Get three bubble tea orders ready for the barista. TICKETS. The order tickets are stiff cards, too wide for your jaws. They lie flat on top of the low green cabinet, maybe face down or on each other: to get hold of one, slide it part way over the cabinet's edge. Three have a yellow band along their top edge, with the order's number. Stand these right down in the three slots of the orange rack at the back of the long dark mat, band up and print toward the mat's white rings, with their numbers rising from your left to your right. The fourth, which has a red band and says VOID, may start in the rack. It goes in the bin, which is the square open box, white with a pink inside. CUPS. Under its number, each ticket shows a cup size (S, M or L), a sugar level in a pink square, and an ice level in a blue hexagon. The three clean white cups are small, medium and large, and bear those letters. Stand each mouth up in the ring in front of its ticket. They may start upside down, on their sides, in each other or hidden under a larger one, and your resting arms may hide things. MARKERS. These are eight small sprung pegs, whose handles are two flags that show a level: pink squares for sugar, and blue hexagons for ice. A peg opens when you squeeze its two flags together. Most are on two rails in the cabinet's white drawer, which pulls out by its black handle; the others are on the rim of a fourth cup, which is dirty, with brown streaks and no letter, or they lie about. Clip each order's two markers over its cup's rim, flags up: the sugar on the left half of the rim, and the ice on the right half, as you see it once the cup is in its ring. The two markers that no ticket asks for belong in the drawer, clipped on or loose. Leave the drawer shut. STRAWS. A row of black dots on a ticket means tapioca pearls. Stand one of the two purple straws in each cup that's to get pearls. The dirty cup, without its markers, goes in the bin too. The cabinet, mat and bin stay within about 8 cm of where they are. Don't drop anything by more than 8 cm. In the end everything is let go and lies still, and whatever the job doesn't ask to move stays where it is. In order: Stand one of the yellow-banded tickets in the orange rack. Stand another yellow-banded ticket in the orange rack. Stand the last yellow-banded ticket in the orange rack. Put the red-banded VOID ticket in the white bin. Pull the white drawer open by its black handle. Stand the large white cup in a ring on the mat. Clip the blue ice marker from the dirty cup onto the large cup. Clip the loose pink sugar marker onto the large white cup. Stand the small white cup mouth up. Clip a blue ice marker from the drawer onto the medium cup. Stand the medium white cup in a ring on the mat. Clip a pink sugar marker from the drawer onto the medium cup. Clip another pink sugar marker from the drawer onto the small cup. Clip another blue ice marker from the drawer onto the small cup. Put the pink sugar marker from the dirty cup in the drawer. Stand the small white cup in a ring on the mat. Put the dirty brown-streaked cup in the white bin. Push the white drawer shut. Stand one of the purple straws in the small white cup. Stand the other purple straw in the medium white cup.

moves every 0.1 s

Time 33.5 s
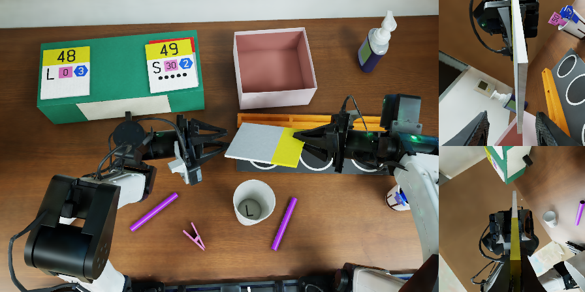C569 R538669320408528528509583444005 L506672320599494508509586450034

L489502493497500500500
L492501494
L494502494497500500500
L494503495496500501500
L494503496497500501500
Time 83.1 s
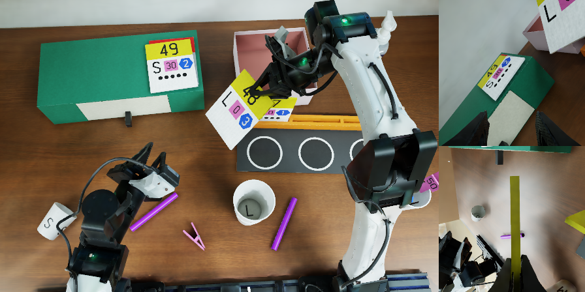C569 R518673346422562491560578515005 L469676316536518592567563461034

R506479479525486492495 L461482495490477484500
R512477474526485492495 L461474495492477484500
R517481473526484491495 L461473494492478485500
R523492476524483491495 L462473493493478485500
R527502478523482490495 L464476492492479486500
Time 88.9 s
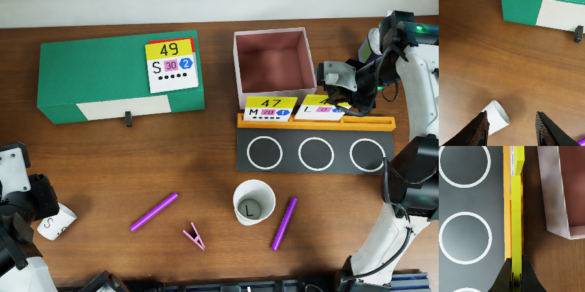C569 R565687351456590504503497600005 L417665297480576562595500531034

R499520503494500500495
R499523504493500500495
R499524504494500500495
R499523503494500500495
R499523502494500500495
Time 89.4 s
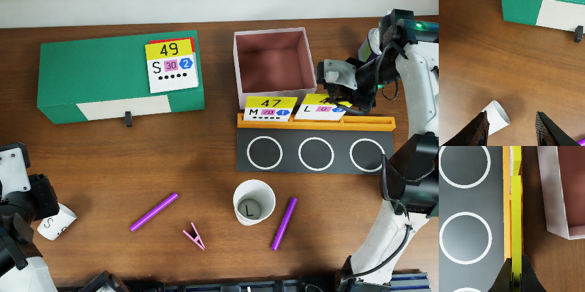C569 R565687352456590503503498600005 L417665297480576562595500531034

R499523502495499500495
R499523502495499499495
R499524502495499499495
R499524502495500499495
R499523501495500500495
R499524501495499499495
R499524501495499499495
R499524501495499499495
R499524501495499499495
R499523501495499499495
R499524501494500499495
R500500500500500500495
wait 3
R500499499
R499496498501500499495
R499492497503500499495
R499488496504500498495
R499489495503500498495
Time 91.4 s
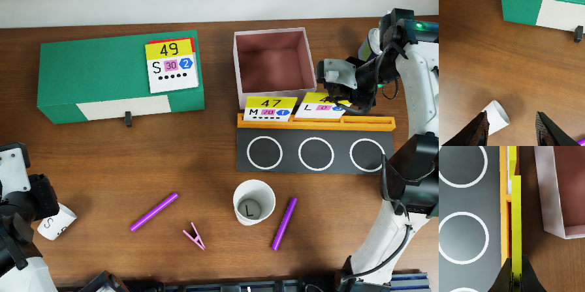C569 R565687352456590504503497600005 L417665297480576562595500531034

R498489493
R498489493
R497489493
R497489493
R497489493
R497491495
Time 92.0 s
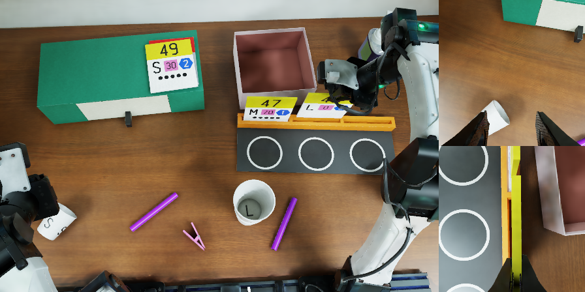C569 R566685352457590506503495600005 L417665297480576562595500531034

R498494497
R498499498
R499501499
R499501499
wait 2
R497502499
R495503498499499501495
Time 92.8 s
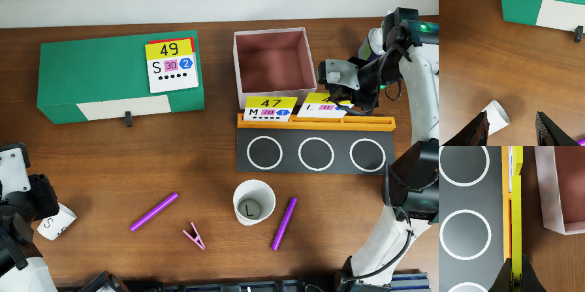C569 R565685351458590506504495600005 L417665297480576562595500531034

R495503498
R497502500
R498503500499500501495
R499503501
R499503502
R499504502499500501495
R499507502
R499508502498500501495
R499510502497500501495
R499511502497500501495
R499514503496500501495
R499517504495500502495
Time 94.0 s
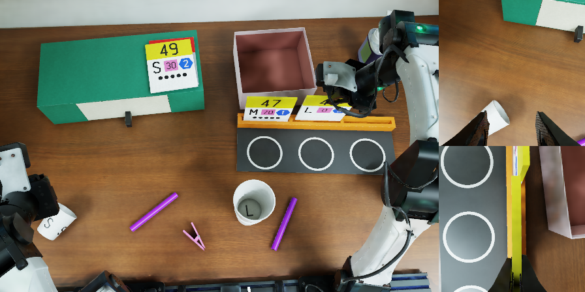C569 R565686350457590504504497600005 L417665297480576562595500531034

R500520505495500502495
R500522507495499502495
R500518506496499502495
R500517507497499502495
R500517507496500502495
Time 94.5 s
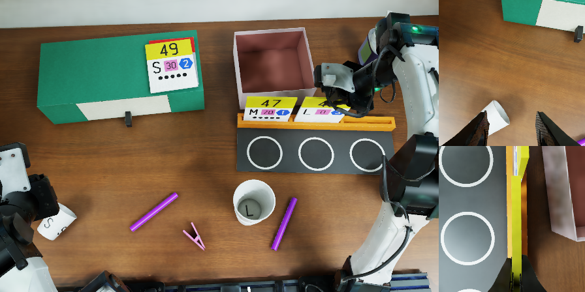C569 R565689351457590502503500600005 L417665297480576562595500531034

R500517507496500502495
R500515506497500502495
R500511505
R499509505
R499509505
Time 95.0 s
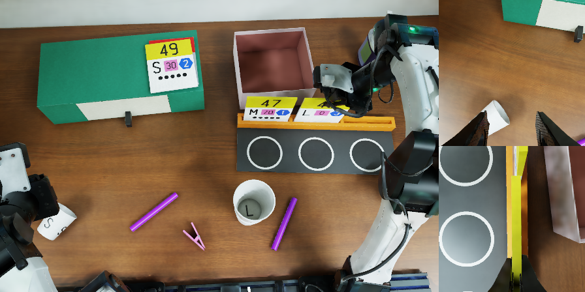C569 R565691351457590501503501600005 L417665297480576562595500531034

R499509505
R499508505
R499504504
R500502502
R500502502
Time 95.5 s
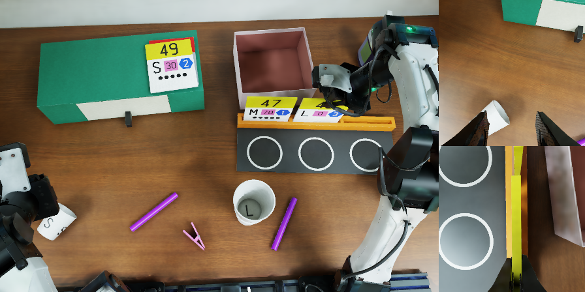C569 R564693352456590499503503600005 L417665297480576562595500531034

R500502502
R499502501
hold
hold
R500501500499500500531
R500501500499500500531
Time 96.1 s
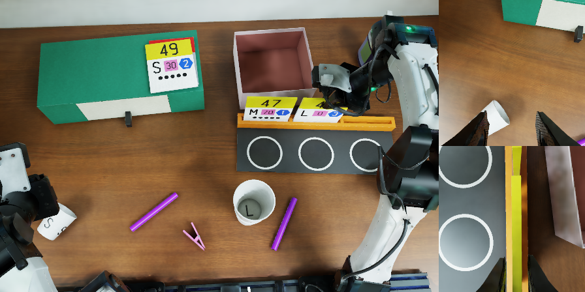C569 R564694352455589498503504600024 L417665297480576562595500531034

R501500500500500500520
R501495501
R501493500
R501493499
R503488500504500499500
R505482500505500499500
R507474500507501498500
R509466501510502498500
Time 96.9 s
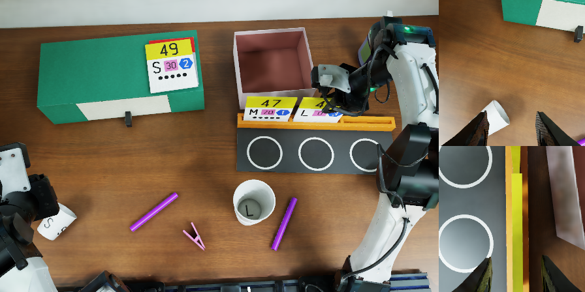C569 R564694352455589498503504600034 L417665297480576562595500531034

R511455501511502498500
R512448501510503498500
R509460500508502498500
R506476500506501498500
R504488498
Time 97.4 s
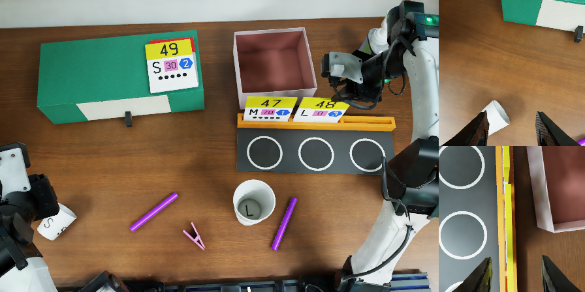C569 R566682353456589507505495600034 L417665297480576562595500531034

R504491498
R505491498
R504492498
R504493498
R504494498
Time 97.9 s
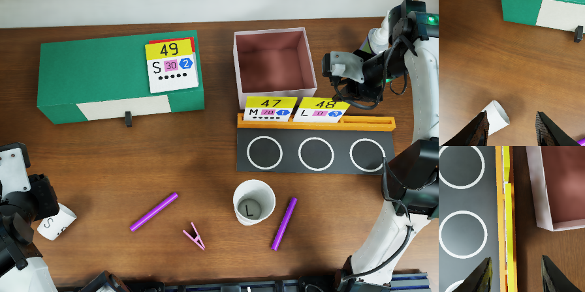C569 R567680353456589508505494600034 L417665297480576562595500531034

R503495498
R502498499
hold
hold
hold
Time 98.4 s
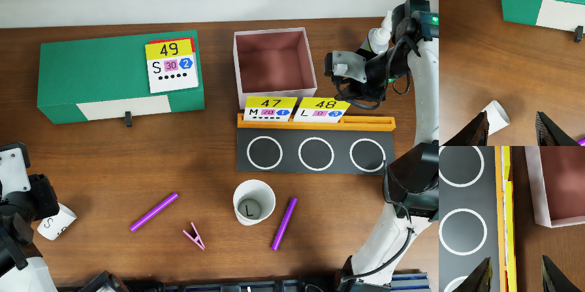C569 R567679353457590509506493600034 L417665297480576562595500531034

L507502513500500501507
L514504526500501501507
L511505523
L509511523498497499500
L510512528497497500500
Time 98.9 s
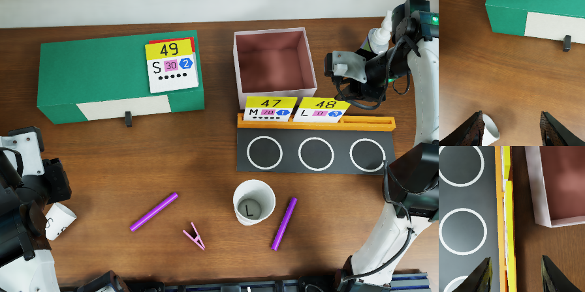C569 R567679353457590509506493600034 L422664306482575564596500527041

L515514534497499500500
L515514534498498500500
L515512536499497501500
L515511535499497501500
L515509536499497501500
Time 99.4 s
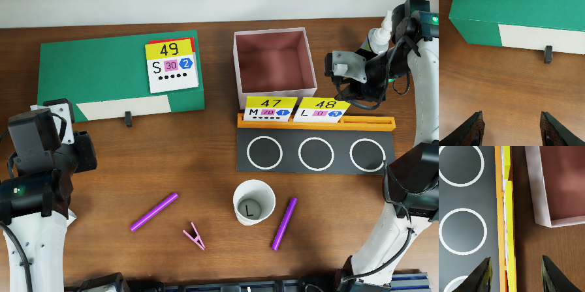C569 R567679353457590509506493600034 L431670321485576563597500523041

L514505538500498502500
L514504539501498502500
L515505539501499502500
L517506539
L517506539501499502500
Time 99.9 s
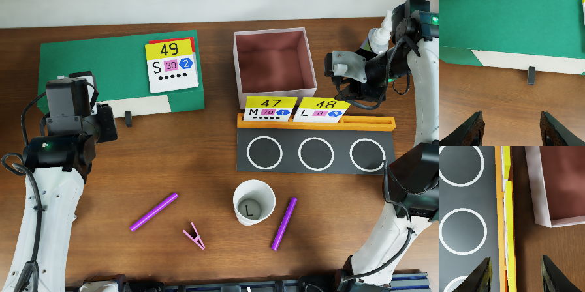C569 R567679353457590509506493600034 L438672337486576563598501521041

L518506539502499502500
L518506540502500502500
L518506539
L518507540502500502500
L519508540
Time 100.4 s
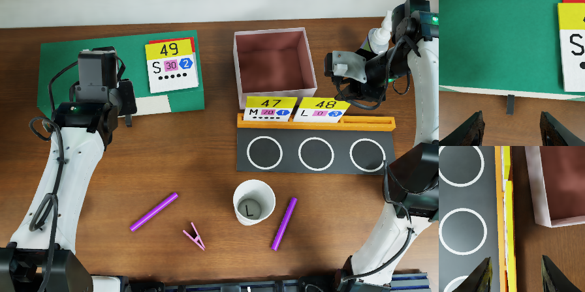C569 R567679353457590509506493600034 L446675352487575565598501519041

L519508539502501502500
L520508540
L520508540502501502500
L521508540502501502500
L521510539502501502500
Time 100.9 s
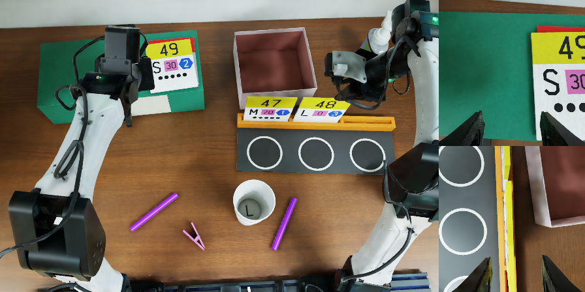C569 R567679353457590509506493600034 L454677368489573567599501516041

L522510540502501502500
L522510540502501501500
L522511540503501501500
L522512539
L522513536502501501500
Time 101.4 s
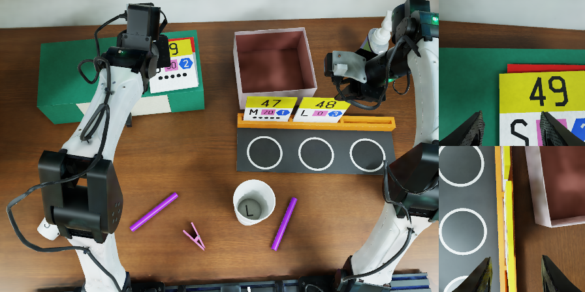C569 R567679353457590509506493600034 L462679385491571570599500513041

L516511525
L514512520
L512511519500500502500
L513511519
L513514515499501502500
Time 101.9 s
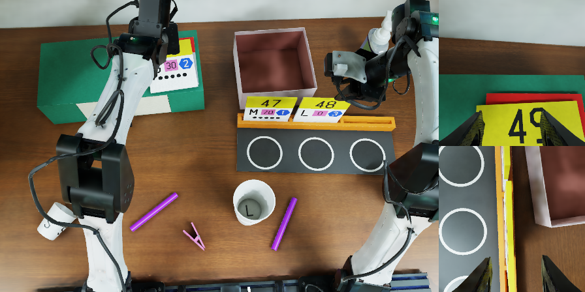C569 R567679353457590509506493600034 L466680394492569572599499512041

L511514512
L510513510
L509513509
L509513508
L509514508499501502500
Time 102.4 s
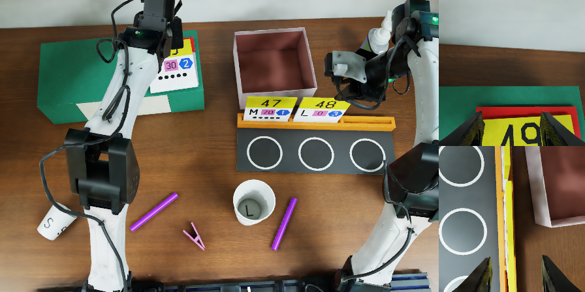C569 R567679353457590509506493600034 L468681397492568573599499511041

L509514508
L508514505
L508513503
L507512502
L507512502
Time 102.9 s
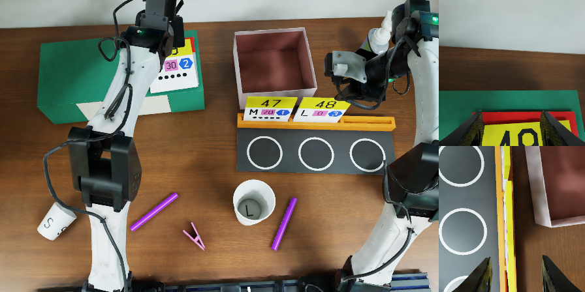C569 R567679353457590509506493600035 L468681399493568573599499511041

L506512502
L506513501
L505512500
L502507500
hold
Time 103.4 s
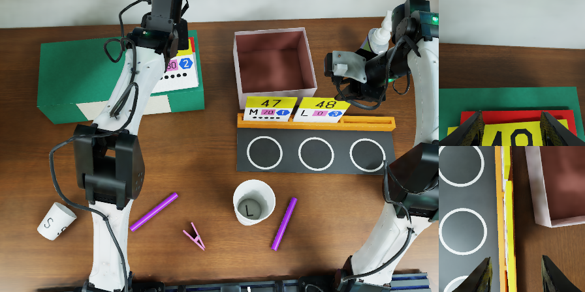C569 R567679353457590509506493600035 L470684399492569572599500511041

hold
hold
hold
hold
L499507506
L499514512
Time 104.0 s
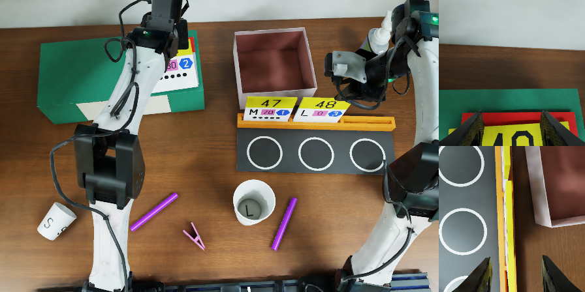C569 R567679353457590509506493600035 L470685400492569572599501511041

L499521512
L500525510
L500518505
L499512502
L499510496
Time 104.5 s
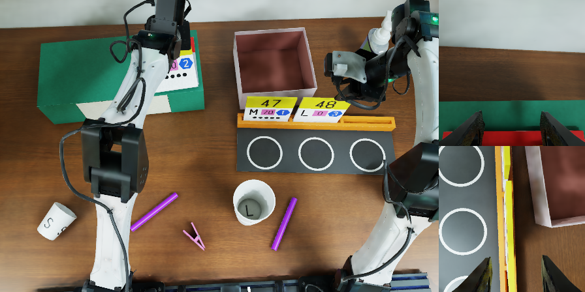C569 R567679353457590509506493600035 L471690404492568573599500511041

L499512491
L499510486
L500501485
L500499480
L499499479
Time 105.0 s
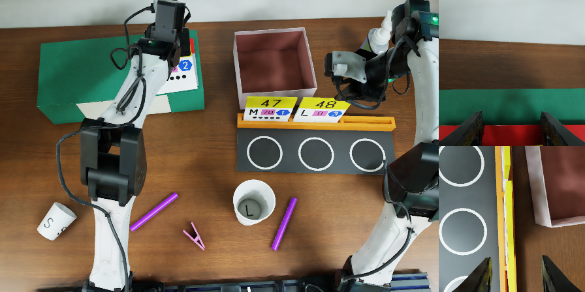C569 R567679353457590509506493600035 L471693401492568573599500511041

L500499478
L501500478
L502500479
L503500480
L503500482
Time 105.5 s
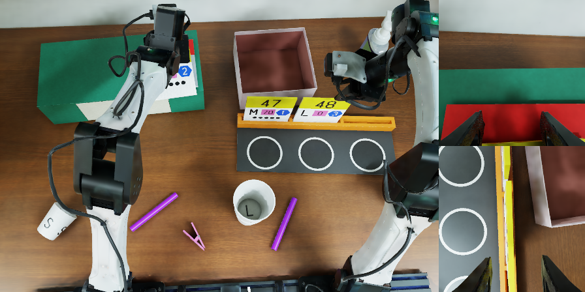C569 R567679353457590509506493600035 L470693396491568573599501511041

L503500482
L503501482
L503501481
L503501484
L503501487
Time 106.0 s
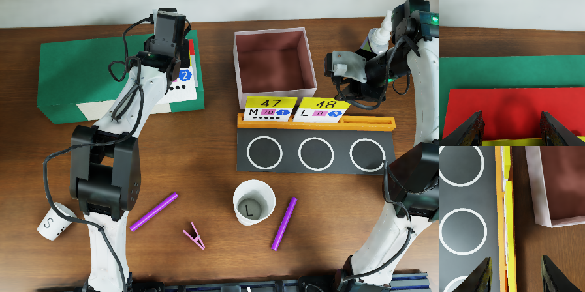C569 R567679353457590509506493600035 L470693393491568573599502511041

L502501489
L503501489
L502501489
L502501490
L502500492
L502501495
